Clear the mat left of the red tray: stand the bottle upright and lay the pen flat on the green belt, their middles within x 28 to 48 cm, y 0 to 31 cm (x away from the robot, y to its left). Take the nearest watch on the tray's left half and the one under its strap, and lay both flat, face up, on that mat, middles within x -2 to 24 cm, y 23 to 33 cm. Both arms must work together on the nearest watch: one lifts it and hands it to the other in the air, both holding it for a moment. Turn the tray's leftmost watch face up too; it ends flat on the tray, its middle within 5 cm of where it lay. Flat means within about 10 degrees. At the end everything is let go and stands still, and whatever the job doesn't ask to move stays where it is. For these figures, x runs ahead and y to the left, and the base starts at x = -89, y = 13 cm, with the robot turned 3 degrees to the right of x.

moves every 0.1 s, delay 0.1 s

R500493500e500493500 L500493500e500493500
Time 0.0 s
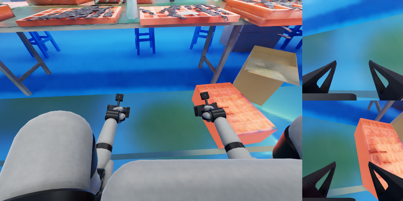C545 R584651389513567573598478503089e575597272 L445653389489568572598519497089e455597273

R496486501e499486500 L499486500e499486500
R496480501e499480501 L498480500e499480500
R496479500e500478500 L499478500e499478500
R496478500e500478500 L499478499e500478500
R498478500e499478500 L499478499e500478500
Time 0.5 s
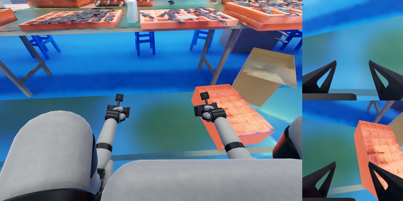C546 R584654383513567573598478502089e574600266 L445656383489568572598519497089e454600268

R498478500e499478500 L499478500e499477500
R496478501e499478501 L499478500e499477500
R496478501e499478501 L499478500e500478500
R497477501e499478500 L499478499e500478500
R497478500e500477500 L500478499e499477500
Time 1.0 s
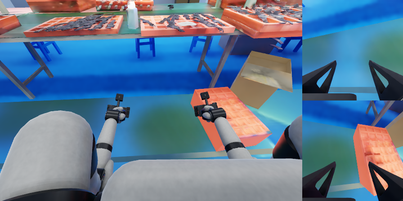C546 R583658380513567573597478503089e573604263 L444660379489568572598519497089e454604264

R496478500e500477500 L499478500e499477500
R497478500e499478500 L499477500e500477500
R497478500e499478500 L500478500e500478500
R496478501e499478501 L499478500e499478500
R497478501e499478501 L499478500e499478500
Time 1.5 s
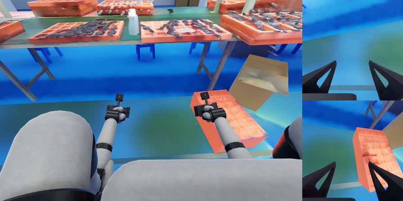C546 R587651381513567573598478503089e577597265 L447653381489568572598519497089e457597265

R497477501e499478500 L499477500e499478500
R496478500e499477500 L499477499e500477500
R496478500e499477500 L499478499e500477500
R497478500e499477500 L499478500e499477500
R497478501e499478500 L499478500e499478500
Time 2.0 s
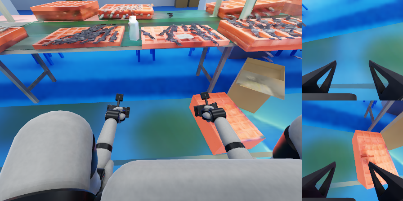C546 R584655384513567573598478503089e574601267 L445657383489568572598519497089e455601267

R497478501e499478501 L499478500e500478500
R496478501e500478500 L499478499e500478500
R496478500e500478500 L500478500e499478500
R497478500e499478500 L499478500e499477500
R498478500e499478500 L499478500e500477500
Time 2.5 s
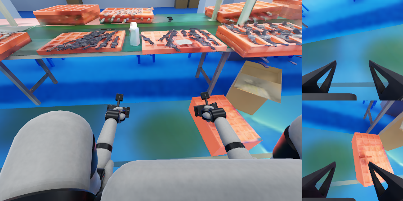C547 R585659381513567573598478503089e575606264 L445661380489568572598519497089e456606264

R497478500e499477500 L500478499e500477500
R496478500e499477501 L499478499e499477500
R496477501e499478501 L499477500e499478500
R496478501e499478501 L499478500e500478500
R497478501e499478501 L499478500e500478500
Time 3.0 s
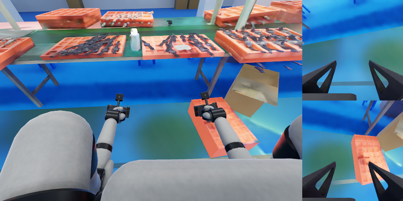C546 R583657383512567574597478504089e574603266 L444659381488568572598519498089e455603265

R497478501e499478500 L499478500e499478500
R496478500e499478500 L499478500e499478500
R496478500e500478500 L499478499e499478500
R497478500e499477500 L499478499e499477500
R497478501e499477500 L499478499e500477500
